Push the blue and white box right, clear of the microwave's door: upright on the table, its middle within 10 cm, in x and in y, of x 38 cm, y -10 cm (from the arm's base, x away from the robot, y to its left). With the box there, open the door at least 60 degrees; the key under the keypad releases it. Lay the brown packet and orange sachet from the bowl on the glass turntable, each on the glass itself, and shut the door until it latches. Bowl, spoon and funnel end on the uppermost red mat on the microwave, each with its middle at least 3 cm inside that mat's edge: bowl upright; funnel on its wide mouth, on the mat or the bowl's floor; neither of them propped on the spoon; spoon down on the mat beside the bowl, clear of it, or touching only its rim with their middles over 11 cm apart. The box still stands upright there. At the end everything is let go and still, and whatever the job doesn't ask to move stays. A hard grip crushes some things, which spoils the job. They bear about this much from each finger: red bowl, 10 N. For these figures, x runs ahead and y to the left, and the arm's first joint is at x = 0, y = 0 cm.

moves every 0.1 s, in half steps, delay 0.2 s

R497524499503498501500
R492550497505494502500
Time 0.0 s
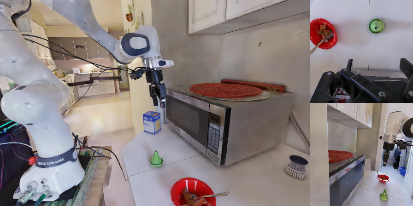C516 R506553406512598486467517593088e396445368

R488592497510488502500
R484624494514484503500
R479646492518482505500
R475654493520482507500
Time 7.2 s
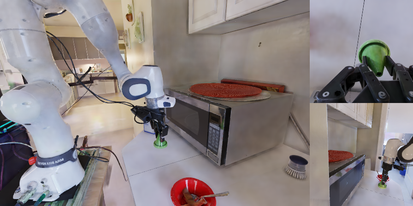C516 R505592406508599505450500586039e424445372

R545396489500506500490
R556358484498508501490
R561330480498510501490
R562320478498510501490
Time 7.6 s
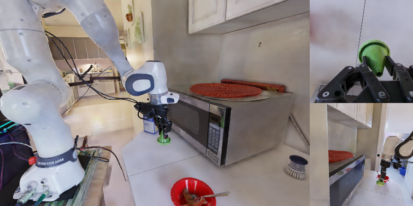C516 R512583406509599506452499588039e420445371

R561322476498510501490
R563330475498512501490
R575342483498512501490
R585352490497512503490
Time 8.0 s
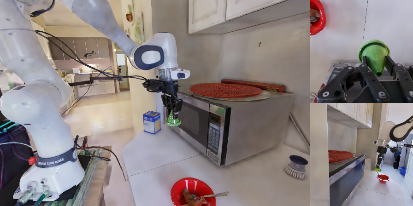C516 R523556404510599506456499590039e412444369

R605370507495510504490
R622388521495510504490
R644422540493510505490
R656448555492508506490
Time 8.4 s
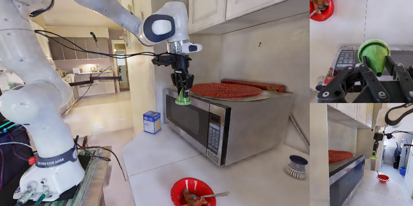C516 R536533407512599508459498591039e416444370

R665476570492506506490
R667494580492506506490
R670506586492504506490
R669508589492504506490
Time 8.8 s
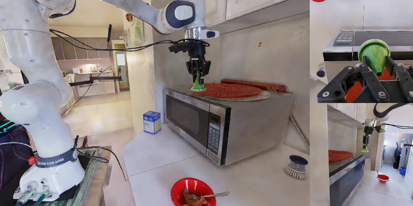C516 R556526417512599508461498592039e435449373

R669510589493506503490
R658508578493506503490
R635500555495506498490
R621498537497508493490
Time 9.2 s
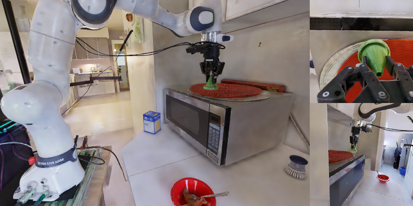C516 R575532432506600505460498591039e458463380

R606494518499510487490
R566506498497508493490
R540526487494508496490
R523522482493508499490
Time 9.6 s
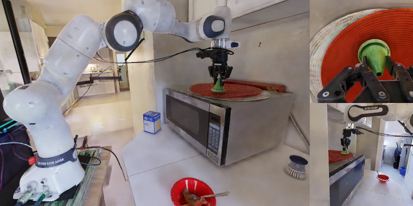C516 R588534440509599507460497592039e472478387

R515510478493506499490
R512504477492506497490
R511504476491506499490
R509504476491506499490
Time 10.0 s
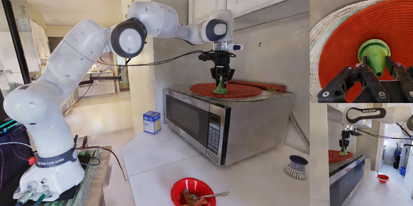C516 R590537441509599508460496592039e474481388

R509504476491506499490
R508504479493506499490
R504502485496504500490
R500502489
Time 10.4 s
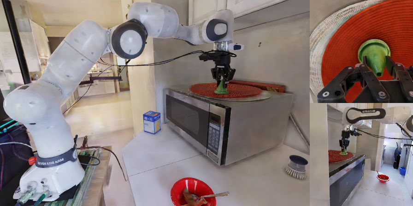C516 R591537439510599505462499592039e474482388

R499502494
R498502496
R498502496
hold
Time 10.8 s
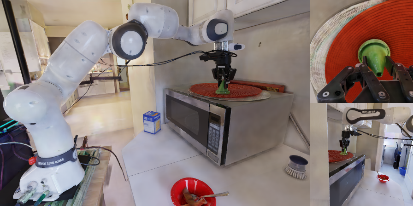C516 R591537438510599504463500593039e475482388

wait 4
R499502498500500500523
R499502498500500500523
R497502499500500500523
R498498501500500500516
R499492503501498497507
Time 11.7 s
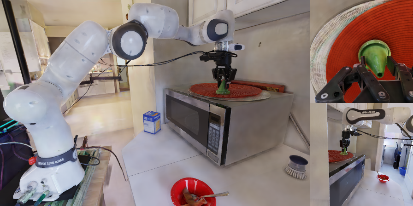C516 R591538437509600503463500593054e475483388

R500490504
R500490504
R500490504
R498492505
R497494503
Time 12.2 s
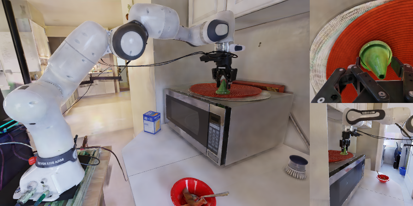C516 R591538437509600504463500593061e475482388

R496498502
hold
R482476493
R465448485
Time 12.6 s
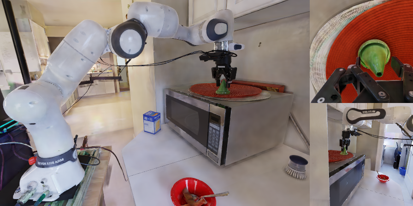C516 R591537438510599504463500593061e473480387

R429438481499494498482
R429448481500494500482
R393458479497488499486
R361490479496480495495
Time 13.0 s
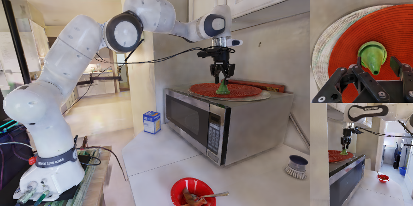C516 R586530437512599503461501592048e468473385

R329514482495474493500
R301534479492470492500
R270568471488468498500
R249620462481464506500
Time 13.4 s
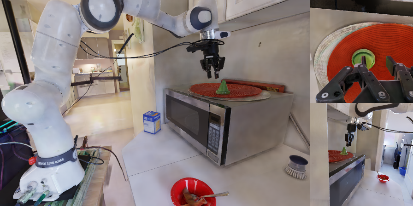C516 R573519438522597505452506587043e451458380

R240664457476462510500
R249694458472458510500
R266692463472454506500
R297672478468446496500
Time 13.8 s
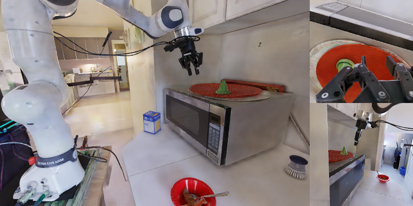C516 R544526439526596501436516575043e426446376

R335632497470438485500
R369608519466432477500
R391602534466428476500
R406606545464426476500
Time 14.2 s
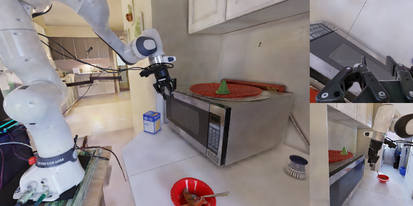C516 R514554437529595491418530549043e411444374

R414612554465428478500
R420618563465428480500
R426622571468428481500
R431624587471436484500
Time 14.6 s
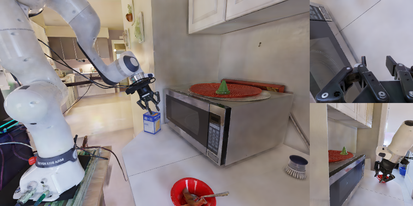C516 R496573439546587484412547503043e410445377

R434622600475442487500
R443612620481458491500
R449602644488470492500
R456590667496484495500
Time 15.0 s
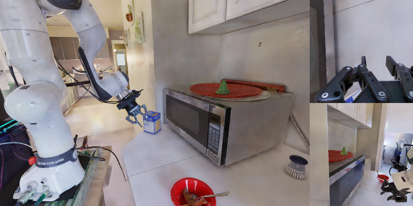C516 R481592444558580487422550463043e423448385

R461584678501494497500
R465582681
R466580680506508499500
R475574659506510499500
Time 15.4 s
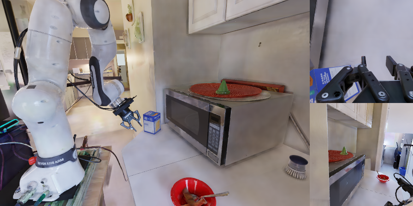C516 R471604462561578490428550452043e439457398

R484568640506512498500
R500550600506512498500
R515532570506512498500
R525516548505512496500
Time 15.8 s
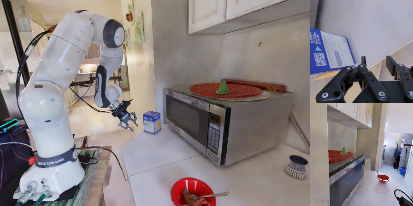C516 R463612479560579491428550452043e447468409

R529506538505510496500
R528500536505510496500
R526500535505510496500
R521500533505508496500
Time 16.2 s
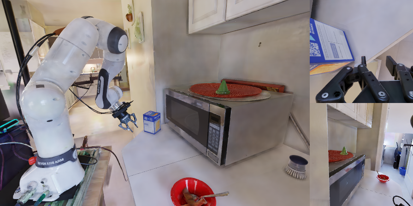C516 R464614481560579490427549453043e448472413

R514502527503506497500
R508502518
R504500509
hold
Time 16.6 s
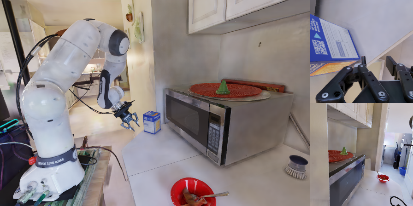C516 R466615484561579490426551456043e449473414

R501496497
R500496496
R500496496
R500496496
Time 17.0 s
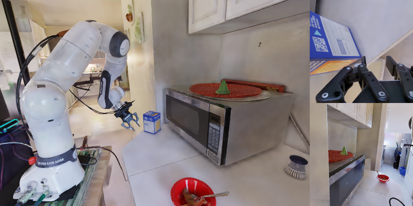C516 R466615485561578489426551456043e449475416

R500496496
R500496496
R500496496
R500496496
R500496496
R500498526
R501500558
R506502595
R508510621
R525522620
R542530608494502507500
R563534582492504508500
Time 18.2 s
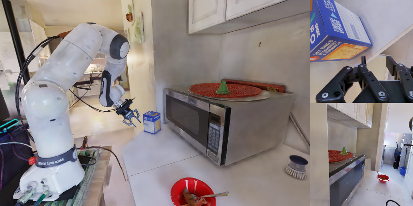C516 R468611499564577493429555457043e448478419

R578534564492504508500
R578532534492504508500
R569530514492502508500
R551528491495502509500
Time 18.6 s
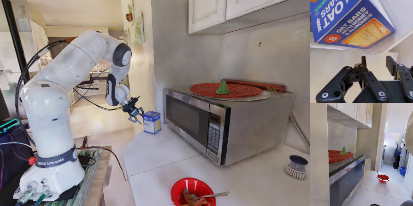C516 R479612509564576492429555457043e450484423

R535524476496500511500
R530522463498504510500
R530520452497506508500
R537518434498512505500
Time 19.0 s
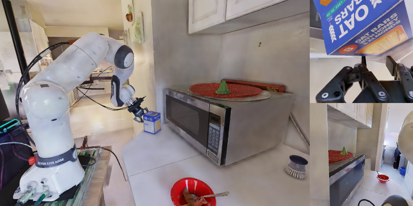C516 R487614508564577490428555458043e453486422

R544516420498518505500
R546514409500524504500
R543512403501528506500
R541510393501532508500
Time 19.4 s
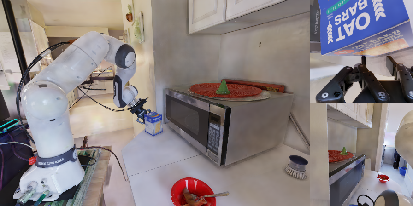C516 R493615500563576486426555462043e455485420

R539508388499536509500
R537506378498538512500
R534506372498538512500
R530506367497538514500
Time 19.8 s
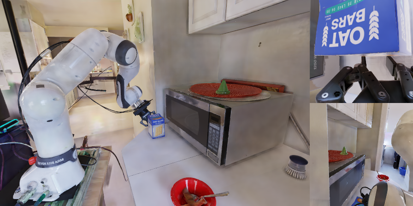C516 R501615487560577476420554474043e458482415

R526508363496538517500
R516508360497538523500
R509508359496536526500
R503506359497534529500
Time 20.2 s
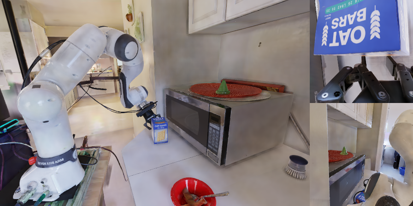C516 R507616469550579464414550488043e461479408

R498506359496530532500
R492504360498528531500
R488504361498526531500
R481504365500524530500
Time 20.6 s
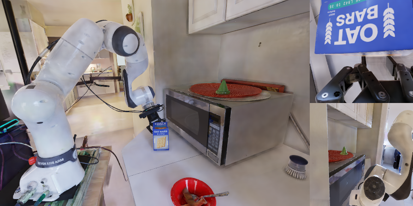C516 R510616450534583456408540504043e463475399

R476502364503522532500
R471502367503520532500
R468500366505520531500
R465500369505518526500
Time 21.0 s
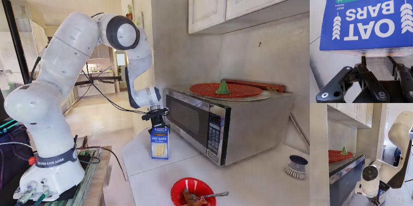C516 R510617430518586452405528515043e464470390

R462498377506516524500
R458498383507514521500
R457496386506514519500
R457496394505512517500
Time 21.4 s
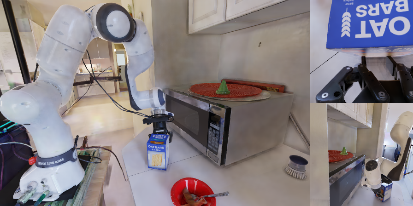C516 R507617412504587452405519525043e463466381

R459496400506512515500
R459496411507510510500
R461496419506508508500
R460496422505508507500
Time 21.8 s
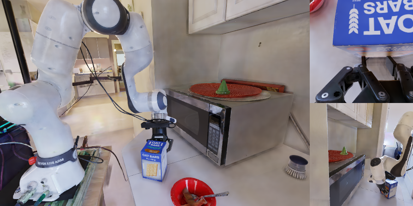C516 R503617396497588452406514532043e460462375

R462496423504506505500
R466496425504506505500
R469496428504504505500
R478496449
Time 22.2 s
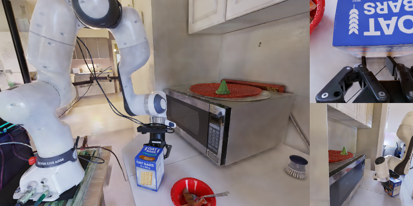C516 R498617385493588453408512537043e457460372

R487498469
R492498486
R497500493503494501500
R498500494503494501500
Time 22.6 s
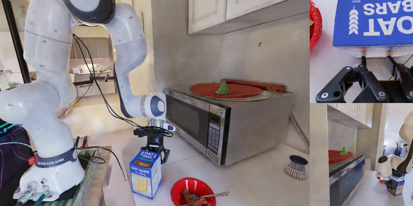C516 R496617380491588454409512540043e455458370

R498500496
R498500496
R498500496
hold
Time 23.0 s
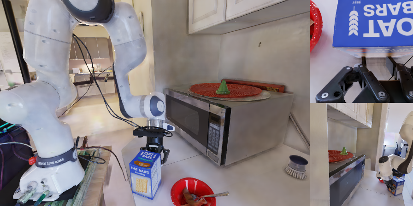C516 R496617379492588454408511538043e454458369

hold
hold
hold
hold
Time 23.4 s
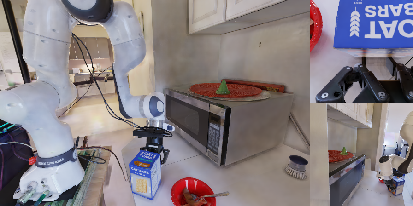C516 R496617379492589455408511537043e454457369

hold
R517484514507506497540
R532468530512510493540
R556448535531522482540
R573434538549530472532
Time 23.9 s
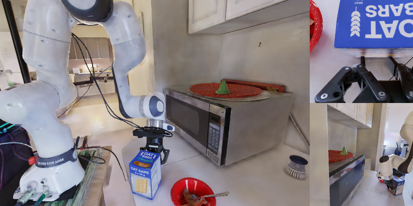C516 R497616379492590456408511539056e452456368

R587424530559538464523
R589420520561540461514
R601422513557540456506
R614428512552540454500
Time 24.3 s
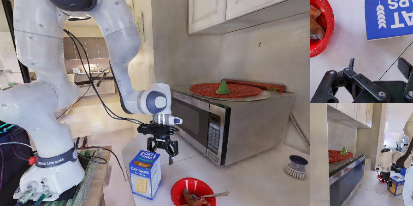C516 R510607384502598483418512556088e445452365

R629440506539534455500
R641454503531530456500
R650464499524530459500
R659474501520528461500
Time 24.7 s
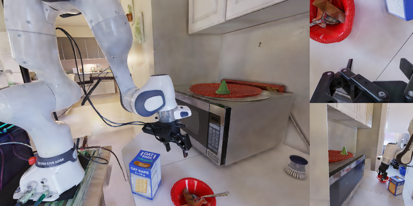C516 R527596382526597502432516572088e441450363

R665488505518528462500
R669498508518526462500
R644542512513520470500
R621584513508516479500
